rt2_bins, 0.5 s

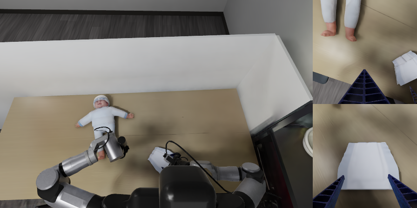R 269 -7 80, 36 58 -74, 84 -54 -1, 91. L 296 279 213, 15 7 -99, 43 -91 0, 0. Camera 70 58 1257, 48 0 -88, 0 -100 0

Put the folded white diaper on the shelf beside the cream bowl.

0 159 172 129 94 149 125 63 128 128 128 128 128 128 255
